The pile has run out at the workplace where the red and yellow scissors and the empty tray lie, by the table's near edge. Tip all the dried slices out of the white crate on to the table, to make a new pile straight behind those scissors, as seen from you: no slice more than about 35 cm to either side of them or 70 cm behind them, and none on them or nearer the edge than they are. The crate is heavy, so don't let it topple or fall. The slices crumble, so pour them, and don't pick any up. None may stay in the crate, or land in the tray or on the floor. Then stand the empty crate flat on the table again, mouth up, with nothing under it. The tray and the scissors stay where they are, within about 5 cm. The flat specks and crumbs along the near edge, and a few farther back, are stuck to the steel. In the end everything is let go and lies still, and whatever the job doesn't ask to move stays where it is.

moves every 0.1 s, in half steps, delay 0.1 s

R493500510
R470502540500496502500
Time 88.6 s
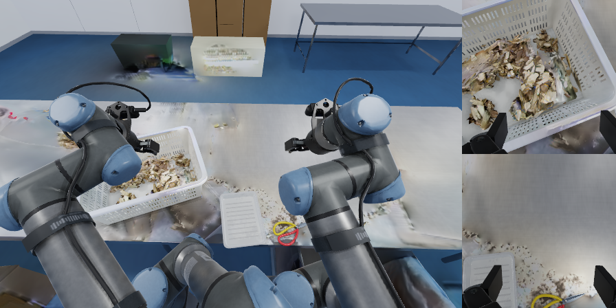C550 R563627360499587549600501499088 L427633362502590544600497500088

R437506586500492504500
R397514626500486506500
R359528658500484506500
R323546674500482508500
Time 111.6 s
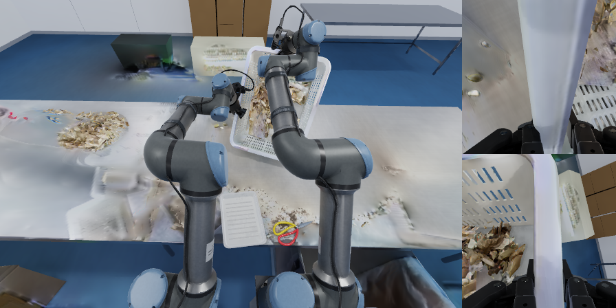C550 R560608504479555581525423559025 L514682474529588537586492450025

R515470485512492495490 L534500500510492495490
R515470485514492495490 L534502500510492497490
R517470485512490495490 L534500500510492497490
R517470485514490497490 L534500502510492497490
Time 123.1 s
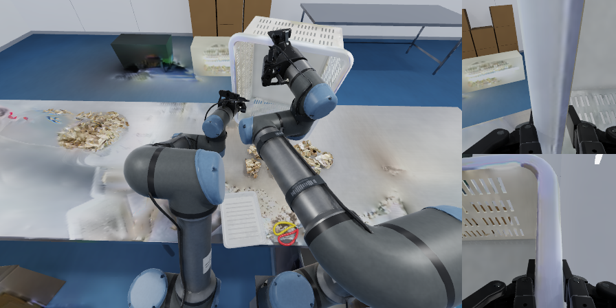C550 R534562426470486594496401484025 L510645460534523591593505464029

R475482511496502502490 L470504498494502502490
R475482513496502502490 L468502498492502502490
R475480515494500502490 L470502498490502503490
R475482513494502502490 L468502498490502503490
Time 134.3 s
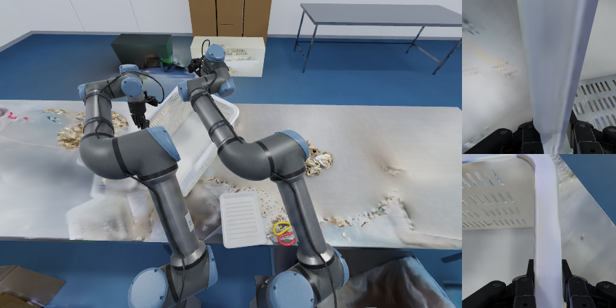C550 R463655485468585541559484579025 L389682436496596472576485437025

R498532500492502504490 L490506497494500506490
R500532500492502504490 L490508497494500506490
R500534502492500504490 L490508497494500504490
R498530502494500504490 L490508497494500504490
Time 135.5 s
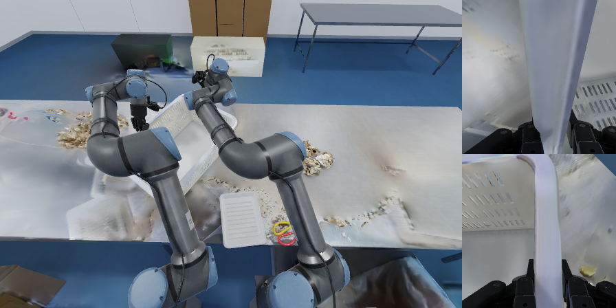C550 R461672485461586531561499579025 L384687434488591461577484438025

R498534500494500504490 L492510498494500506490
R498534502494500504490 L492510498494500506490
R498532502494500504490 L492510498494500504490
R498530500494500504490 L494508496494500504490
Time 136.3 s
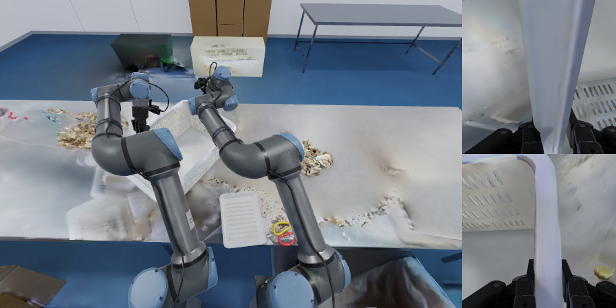C550 R460683485457586526560507579025 L383690433483588455578484439025

R500520502496500502490 L496506500
R500520500 L496506498496500504490
R498516500496500504490 L496504498
R500514500 L496506498496500502490
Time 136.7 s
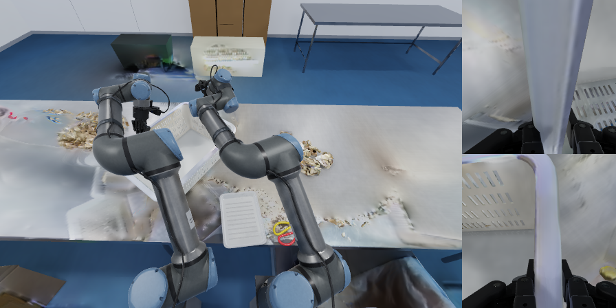C550 R460686485455586524560509579025 L382691433481587454578485440025

R500512502 L496504500
R500508502498500502490 L496504500496500502490
R500510502 L496502498
R500510500 L496502498
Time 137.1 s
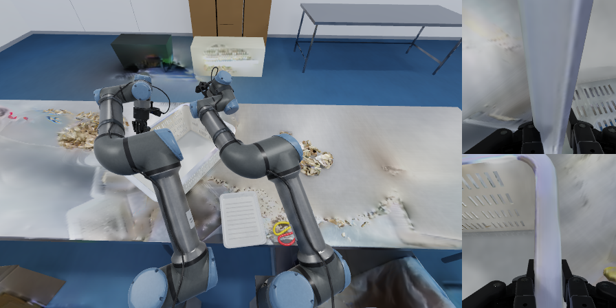C550 R459689485454586523560511579025 L382692433481586452578484440025

R500506500 L498502500
R500506500 L498502498498500502490
R500504502498500502490 L498502500
R500506502 L496502498
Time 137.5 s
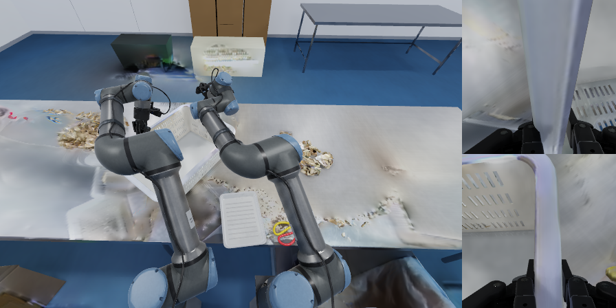C550 R459690485454586522560512579025 L382693433480585451578484440025

R500506502
hold
R502504500 L498500500498500502490
R502506500 L498502500
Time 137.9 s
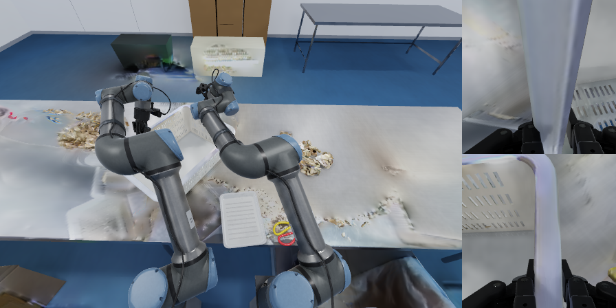C550 R459691485453586521560513579025 L382693433480585451578484440025

R502506500498500500490
R500502502 L498502500
R500504502
R502506502 L498502498
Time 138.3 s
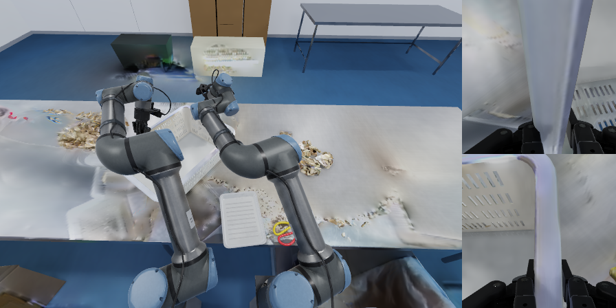C550 R459692485453586521560514579025 L381693433479584450579484440025

R502506500 L498502498498500502490
R502508500498500502490
R502506500498500502537 L498500500498500502537
R504504500498500500537 L500498500500500500537
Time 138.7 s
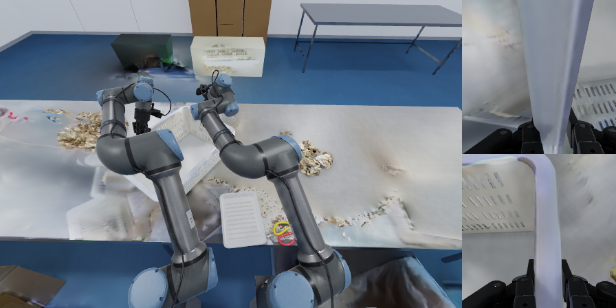C550 R459693485452585520559514579025 L381694432479584450579484440025

R504504502500500498537 L500498500500500500537
R504504502500500498529 L500500500500500500529
R502502500500500500517 L500500500500500500516
R502502500500500500505
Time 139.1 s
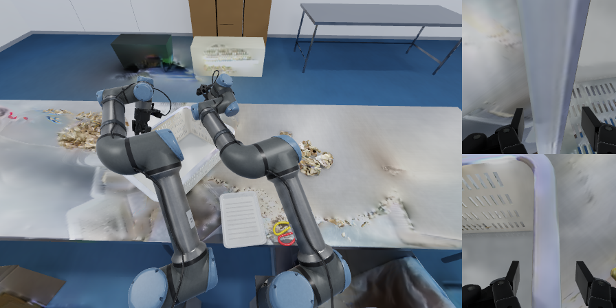C550 R459693485452586520559515579059 L381694432478584450579484440060

hold
R500496502
hold
hold
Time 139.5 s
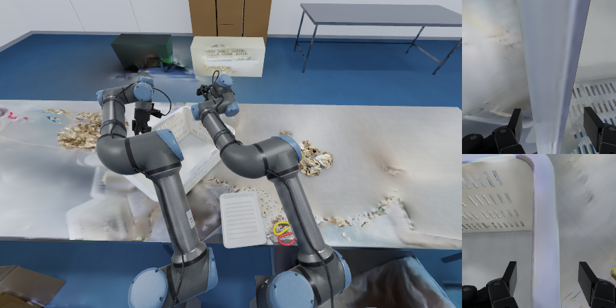C550 R459693485452586520559515579062 L381694432478584450579484440062

hold
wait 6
R500470498 L500470500
R500440498 L500440500
R502404492 L504406494
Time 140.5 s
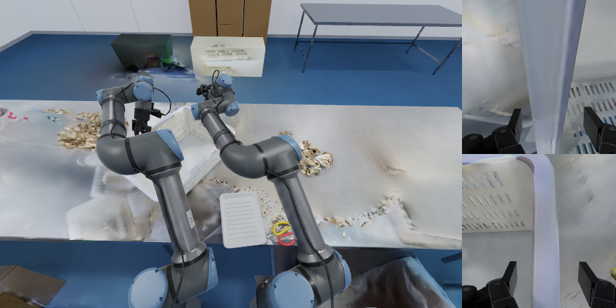C550 R459692485452586520560515579062 L381691432479584449579484440062

R505390486 L505398486
R514386461 L514394461
R521388443 L521394445
R528390424 L528398422
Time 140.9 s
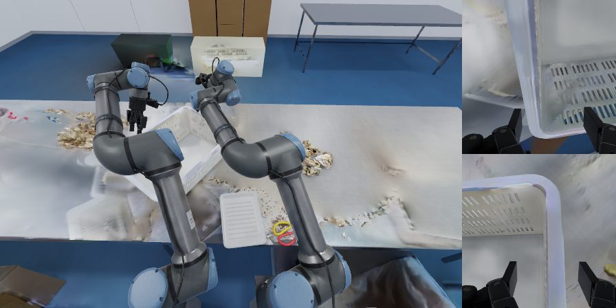C550 R461674481452586520560515579062 L383674428479584450579484440062

R529394418 L529400418
R531396414 L529404414
R531396414 L529402416
R521430447 L519438445
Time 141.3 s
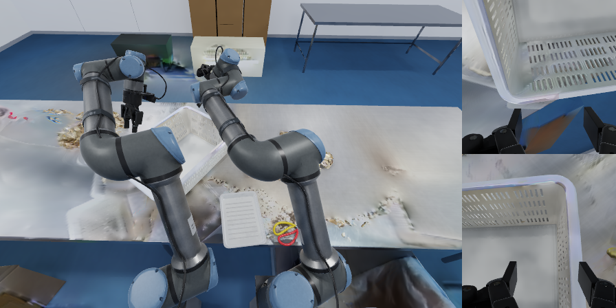C550 R466656467452586520559515579062 L388656414479584450579484440062

R509468475 L509472475
R500496500
hold
hold
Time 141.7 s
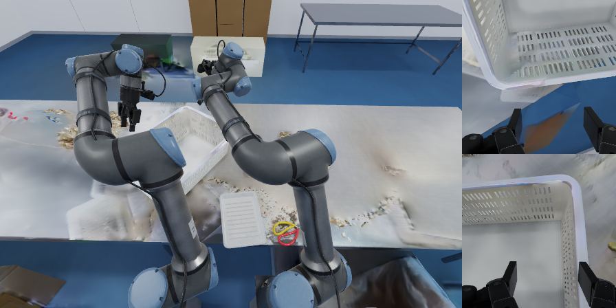C550 R468650462452586520559515579062 L390650409479584450579484440062

hold
hold
hold
hold
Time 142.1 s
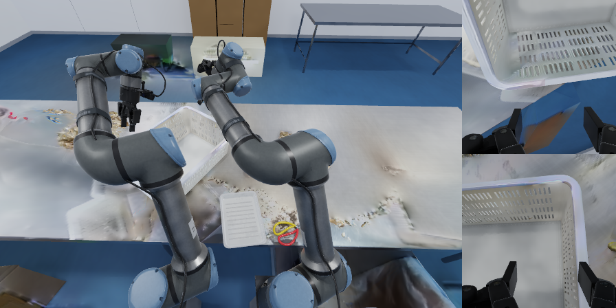C550 R468650462452586520559515579062 L390650409479584450579484440062

hold
hold
hold
hold
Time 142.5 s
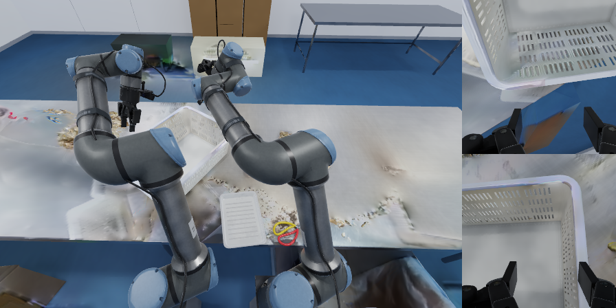C550 R468650462452586520559515579062 L390650409478584450579484440062

hold
hold
hold
hold
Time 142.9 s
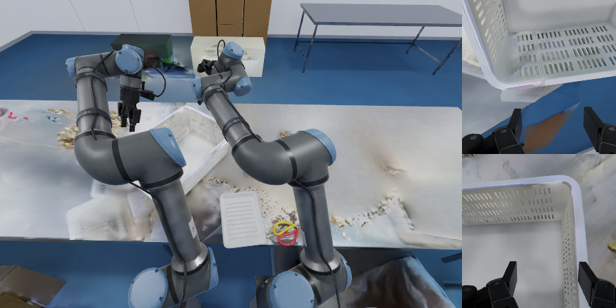C550 R468650462452586520559515579062 L390650409478584450579484440062

done
